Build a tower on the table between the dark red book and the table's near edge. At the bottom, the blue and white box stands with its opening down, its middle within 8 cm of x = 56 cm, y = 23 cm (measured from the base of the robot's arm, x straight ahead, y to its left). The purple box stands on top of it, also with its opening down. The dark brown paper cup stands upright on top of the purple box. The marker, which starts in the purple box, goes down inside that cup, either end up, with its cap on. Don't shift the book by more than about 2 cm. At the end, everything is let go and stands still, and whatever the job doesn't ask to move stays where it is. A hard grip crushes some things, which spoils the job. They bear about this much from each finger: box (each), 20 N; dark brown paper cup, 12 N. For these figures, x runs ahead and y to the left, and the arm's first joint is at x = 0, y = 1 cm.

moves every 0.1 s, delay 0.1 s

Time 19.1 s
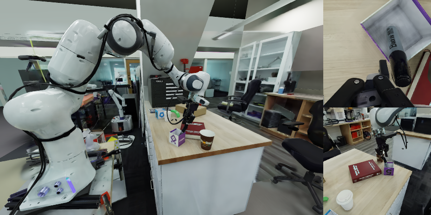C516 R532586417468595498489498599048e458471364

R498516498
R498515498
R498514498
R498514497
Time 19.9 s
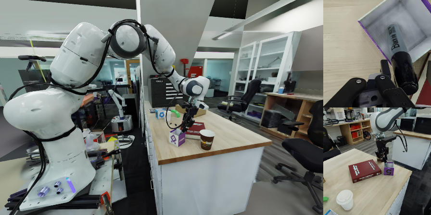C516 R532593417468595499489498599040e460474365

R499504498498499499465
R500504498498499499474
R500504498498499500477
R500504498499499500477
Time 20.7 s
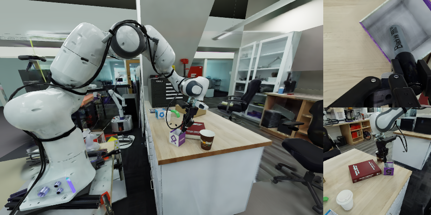C516 R532593417469595497488499599023e460474365

R499503498
R499503499
R499503499
R499503500
R499503500
R499503500
R499503500
R499503500
R499503500
R499503500
R499503500
R499503500
R499503500
R499503500
R499489500
R499476500
R499456500
R498435500
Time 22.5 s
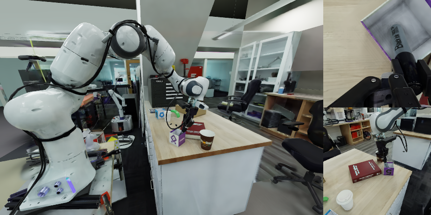C516 R532593417469595497488499599022e460473365

R501414499500498499490
R500426500
R501422500501497499490
R506437497501490496490
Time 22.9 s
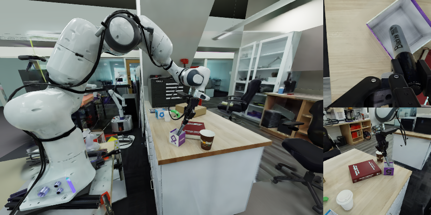C516 R534577416470595496487500599022e456469364

R513448495500482494490
R519458493500477491490
R520465494500475491490
R521471494500474490490
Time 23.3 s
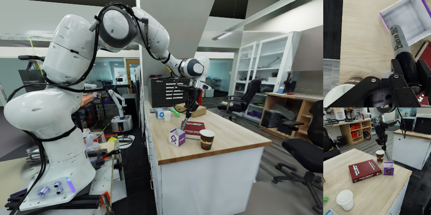C516 R538566414478597491471502596022e453466363

R524474495501474489490
R525478495501473488490
R524481494501473488490
R522483493501473488490
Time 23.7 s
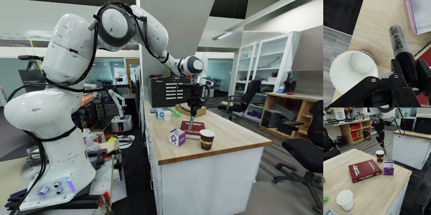C516 R546563412491599486448507585022e452465363

R520484492501473489490
R520484490502474489490
R518483489502475489490
R512483491502481491490
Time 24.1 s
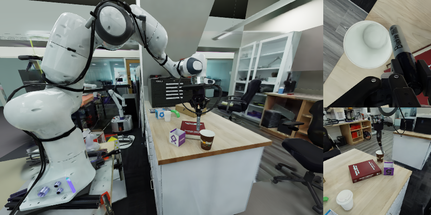C516 R555563411505599486428514568022e451464362

R508483492501484492490
R506483494501486493490
R506483495501486493490
R505483495501488494490
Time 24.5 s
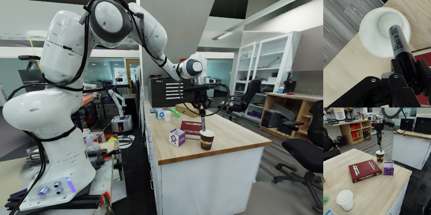C516 R560563409515598487419519555022e450463360

R502483495501491495490
R502482495501492496490
R503482496501491495490
R505482496501490495490
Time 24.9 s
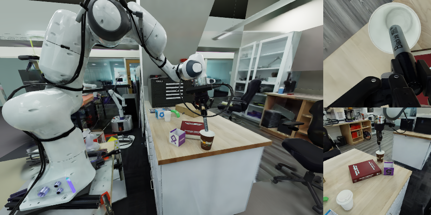C516 R562563408519597489415522547022e450462360

R503483496502492496490
R500483496502495497490
R497483497502498498490
R496482498
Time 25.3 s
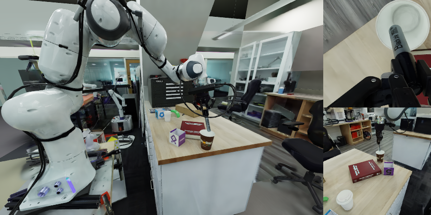C516 R564563408523597490412524541022e450462359

R496482499
R496482499
R496484498
R496489498
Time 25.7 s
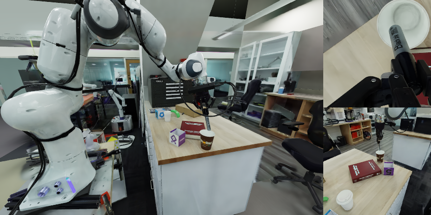C516 R564561408524597491412525541022e448461358

R497495499
hold
R500503502
R501504502
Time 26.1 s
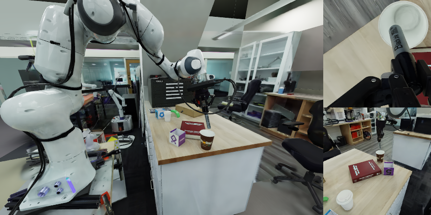C516 R562558407524597491412526541022e446459357

R502502502
R503502502
R503501502
R503501501
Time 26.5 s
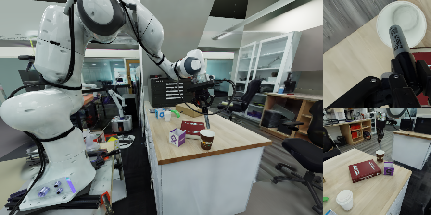C516 R562559407524597492412525541022e446459357

R503501501
R503501501
R503501501
R504512501
R504523501
R504536500
R504546498
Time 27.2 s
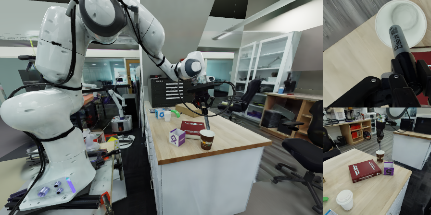C516 R563562408524597493412524541022e448460357

R503543497
R502540497
R501534498497501498490
R500529498497501498490
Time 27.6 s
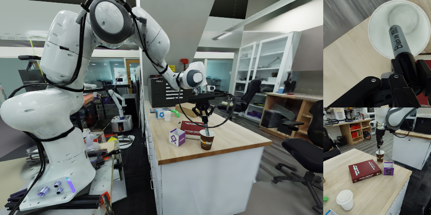C516 R564575407522597494411523540022e453464358

R499519499497502498490
R498516499498502498490
R498513499498502497490
R498512498498502497490
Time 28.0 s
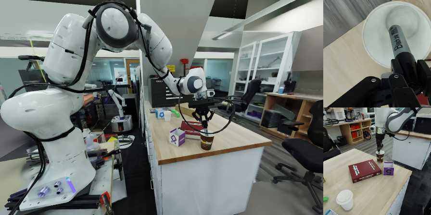C516 R564582407522597494411523540022e456467359

R498510498498502498490
R498509498498502498490
R498509498497502498490
R498509498497502498490
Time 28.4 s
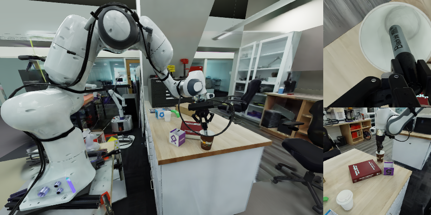C516 R564585407523597494411523540022e457468359

R498510498497502498490
R498509499498502498490
R499506498498502498490
R499503498498501498490
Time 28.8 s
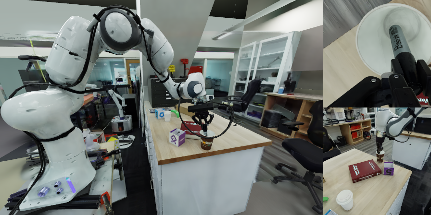C516 R564588407523597494411523540022e458469360

R498501498498501498490
R498499498498501498490
R498499498498501498490
R498500498497501498490
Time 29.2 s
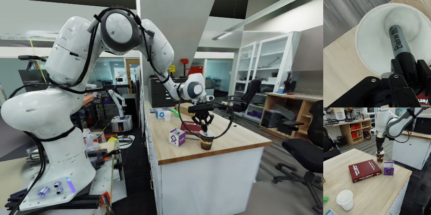C516 R564588407523597494411523540022e458470360

R497500498498502499490
R497499499
R498498499
R499498498
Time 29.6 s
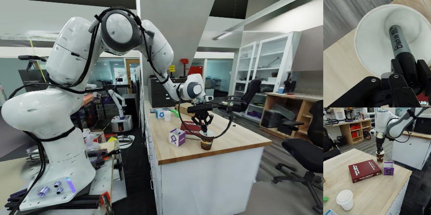C516 R564589407524597492412525541022e458470360

R499498498
R499498498
R498498499
R498498500500500500516
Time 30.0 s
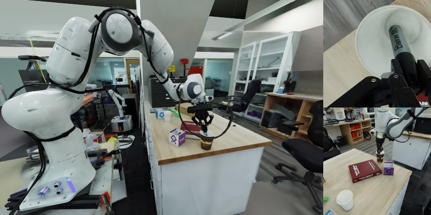C516 R564589407524597492412525541022e458469361

R498498500500500500516
R498499500500500500516
R499499500500500500510
hold
